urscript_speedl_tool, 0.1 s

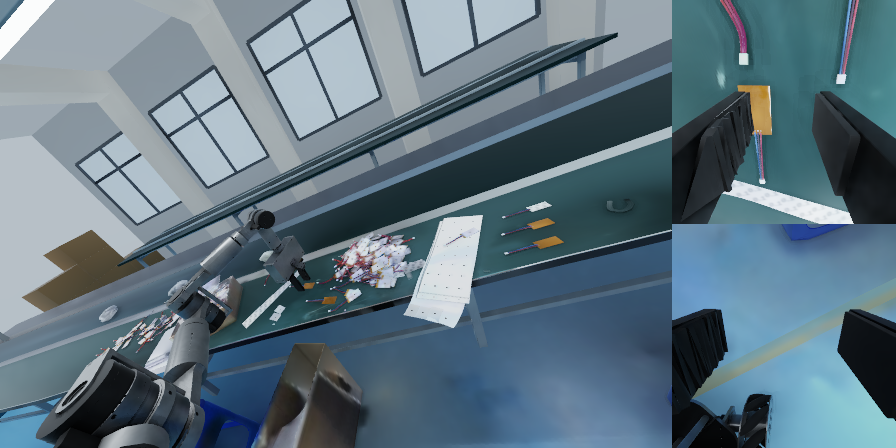R 414 898 -108, 13 96 24, 85 2 -52, 72. L -361 468 638, -1 100 2, -36 2 -93, 40. Base. Head 41 34. Camera 517, -20 42 88, 90 43 0

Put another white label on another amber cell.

speedl(in_tool([0.000, 0.000, 0.000, 0.00, 0.00, 0.00]), a=5) # right
rq_move(0) # right
speedl(in_tool([-0.224, 0.216, 0.020, -0.02, -0.01, 0.37]), a=5) # left
rq_move(113) # left
set_base([0.000, 0.000, 0.00])
set_head([0.00, 0.00])
